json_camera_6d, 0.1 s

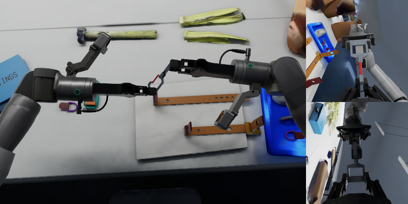R 51 -86 620, -99 -12 1, 0 -8 -100, 35. L 1 -25 616, 100 4 -1, -1 -6 -100, 7. Camera 850, 0 -28 -96
{"right": {"position": [0.051, -0.086, 0.620], "rotation": [-0.119, 0.990, -0.074, -0.003, -0.075, -0.997], "gripper": 0.035}, "left": {"position": [0.001, -0.025, 0.616], "rotation": [0.042, -0.998, 0.056, -0.008, -0.056, -0.998], "gripper": 0.007}}

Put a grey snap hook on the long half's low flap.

{"right": {"position": [0.051, -0.085, 0.620], "rotation": [-0.119, 0.990, -0.075, -0.002, -0.076, -0.997], "gripper": 0.024}, "left": {"position": [0.001, -0.025, 0.616], "rotation": [0.041, -0.998, 0.054, -0.008, -0.054, -0.998], "gripper": 0.020}}
